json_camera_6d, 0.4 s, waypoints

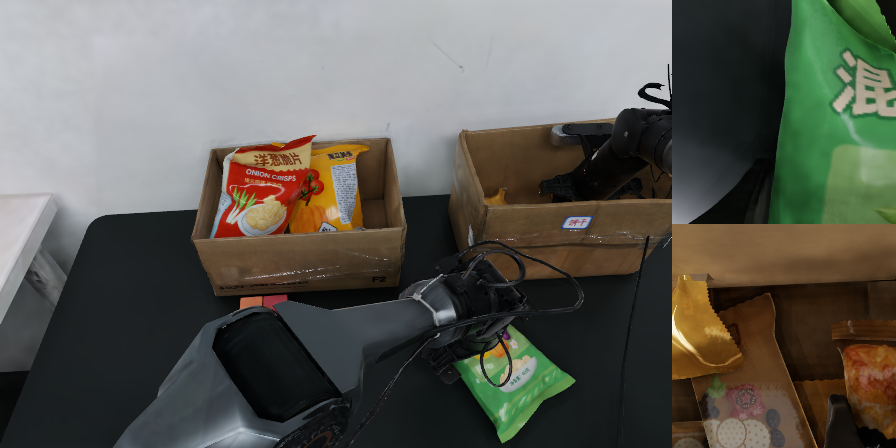R 384 -30 788, 3 37 93, 100 -2 -2, 42. L 196 160 672, 24 40 88, 78 -62 7, 100. Camera 656, -4 -67 -74
{"right": {"position": [0.384, -0.030, 0.788], "rotation": [-0.009, -0.928, 0.372, 1.000, -0.018, -0.020], "gripper": 0.042}, "left": {"position": [0.196, 0.160, 0.672], "rotation": [-0.577, -0.673, 0.463, 0.779, -0.623, 0.066], "gripper": 0.100}}

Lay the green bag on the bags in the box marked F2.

{"right": {"position": [0.382, -0.022, 0.803], "rotation": [-0.013, -0.931, 0.365, 0.999, -0.024, -0.025], "gripper": 0.040}, "left": {"position": [0.197, 0.162, 0.684], "rotation": [-0.578, -0.673, 0.462, 0.777, -0.627, 0.058], "gripper": 0.100}}
